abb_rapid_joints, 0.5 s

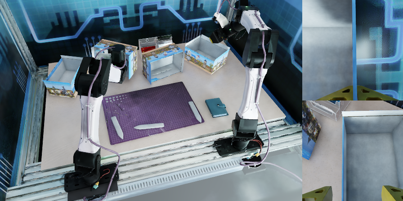R joints -18 117 112 -54 -30 -41, 500 -382 203, 57 34 -74, 51 -86 0, 43. L joints -24 124 75 44 -29 -88, 575 129 178, 99 7 -8, 8 -8 99, 2. Camera -438 176 856, 67 -16 -73, -24 -97 -1
T_ROB_R: MoveAbsJ [-18.5,116.7,111.8,-54.3,-30.3,-40.8], vmax, fine, tool0;
T_ROB_R: g_MoveTo 43.4;
T_ROB_L: MoveAbsJ [-24.3,123.7,75.4,43.9,-28.8,-87.7], vmax, fine, tool0;
T_ROB_L: g_MoveTo 1.9;

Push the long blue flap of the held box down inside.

T_ROB_R: g_MoveTo 44.4;
T_ROB_L: MoveAbsJ [-26.8,135.7,84.8,51.3,-45.4,-90.4], vmax, fine, tool0;
T_ROB_L: g_MoveTo 0.0;
